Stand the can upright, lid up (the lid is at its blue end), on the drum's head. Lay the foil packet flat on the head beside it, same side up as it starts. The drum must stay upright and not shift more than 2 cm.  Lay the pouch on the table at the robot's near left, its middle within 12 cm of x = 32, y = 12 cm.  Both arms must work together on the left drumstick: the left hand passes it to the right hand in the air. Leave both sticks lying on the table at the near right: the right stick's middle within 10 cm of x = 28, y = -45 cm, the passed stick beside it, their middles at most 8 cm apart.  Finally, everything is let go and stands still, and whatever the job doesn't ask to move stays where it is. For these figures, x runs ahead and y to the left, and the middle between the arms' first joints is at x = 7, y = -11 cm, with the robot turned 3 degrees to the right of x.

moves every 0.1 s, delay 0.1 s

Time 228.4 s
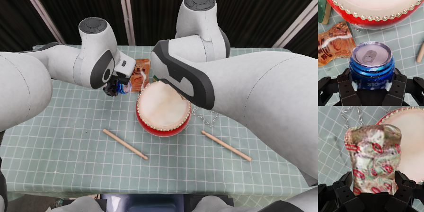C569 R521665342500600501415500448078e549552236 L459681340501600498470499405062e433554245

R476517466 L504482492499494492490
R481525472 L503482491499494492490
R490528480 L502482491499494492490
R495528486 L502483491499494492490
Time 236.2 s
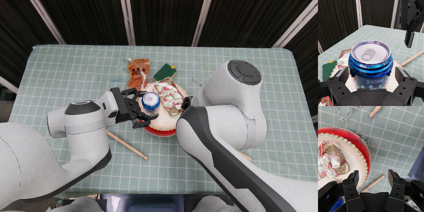C569 R523665294479598495524500403055e570556193 L496667316583542536540500408085e434550220

L485493495
L476489490499501500500
L467489485498504503500
L461487481496507505500
L461491481494511509500
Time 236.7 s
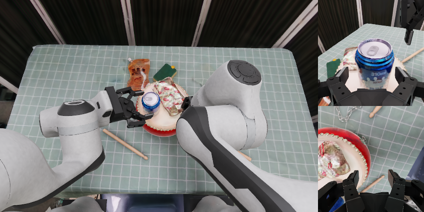C569 R523665294479598495524500403055e570556193 L489665315582546535538502407085e433550215

L463496482493513512500
L466504484493515515500
L469511486493517516500
L471516489493518517460
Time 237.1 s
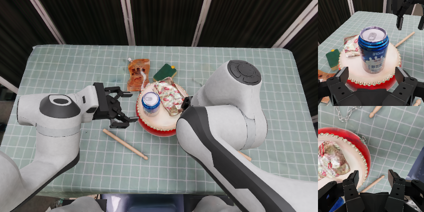C569 R523665294479598495524500403055e570556193 L479665312578559523526504404085e432550209

L471519492493518517460
L472522493493518518461
L473526493493518519476
L475530492494518519490
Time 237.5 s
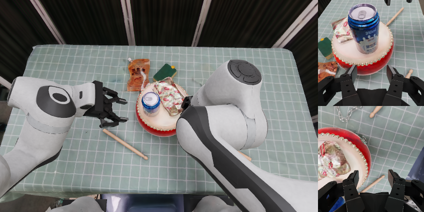C569 R523665294479598495524500403055e570556193 L469669309565576508506505400045e432550210

L476532491495518520500
L476534491496518521500
L476534491497517521500
L476534490499517521500
